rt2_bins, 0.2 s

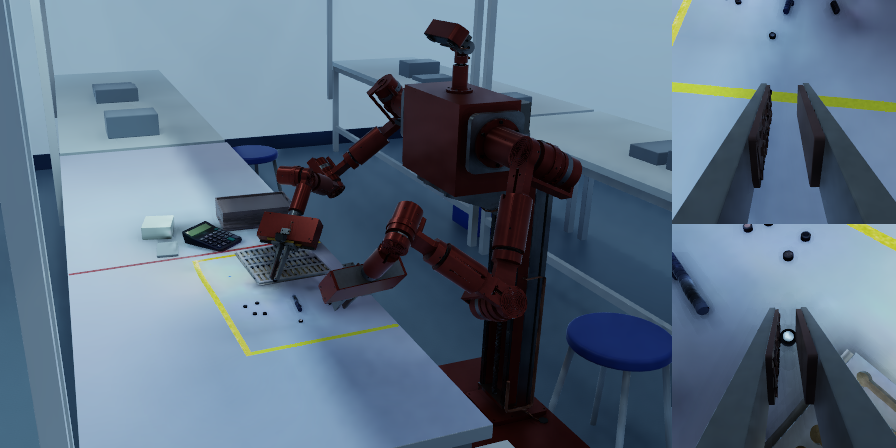R 478 -70 40, 48 54 -69, 74 -67 0, 9. L 431 296 117, 10 -70 -71, -99 -14 0, 15. Camera 944 1676 839, -32 -88 -34, -94 34 0

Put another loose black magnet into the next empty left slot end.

0 111 80 125 127 128 113 255 128 128 128 128 128 128 215
